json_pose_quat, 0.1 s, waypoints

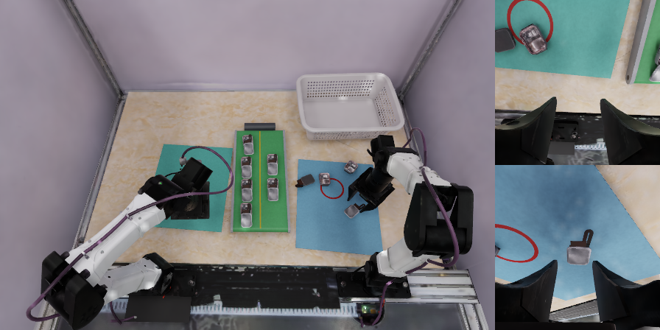R 241 -295 37, 3 2 -100, -76 -65 -3, 47. L 174 207 120, 38 0 -93, 2 -100 0, 55. Camera -157 25 954, 51 3 -86, 1 -100 -3
{"right": {"position": [0.241, -0.295, 0.037], "rotation": [0.015, -0.909, 0.416, -0.008], "gripper": 0.047}, "left": {"position": [0.174, 0.207, 0.120], "rotation": [0.000, 0.981, 0.008, 0.192], "gripper": 0.055}}

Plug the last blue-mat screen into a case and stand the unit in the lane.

{"right": {"position": [0.241, -0.298, 0.025], "rotation": [0.010, -0.904, 0.428, -0.018]}, "left": {"rotation": [-0.002, 0.982, 0.008, 0.191], "gripper": 0.054}}
